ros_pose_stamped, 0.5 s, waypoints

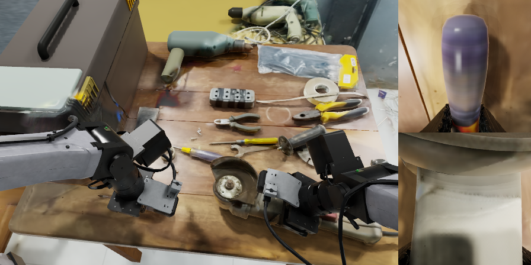R 218 -156 30, 10 48 -87, 98 -19 0, 65. L 207 145 25, -1 1 -100, -99 13 1, 24. Camera 12 -47 636, 54 11 -84, 11 -99 -6
right_pose: {position: {x: 0.2182, y: -0.1565, z: 0.0300}, orientation: {x: -0.746, y: -0.616, z: -0.196, w: 0.159}}
right_gripper: {position: 0.0645}
left_pose: {position: {x: 0.2066, y: 0.1452, z: 0.0245}, orientation: {x: 0.658, y: -0.753, z: -0.005, w: 0.000}}
left_gripper: {position: 0.0241}

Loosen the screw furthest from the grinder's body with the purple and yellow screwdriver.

right_gripper: {position: 0.0500}
left_pose: {position: {x: 0.1967, y: 0.0940, z: 0.1391}, orientation: {x: 0.653, y: -0.752, z: 0.053, w: 0.069}}
left_gripper: {position: 0.0000}
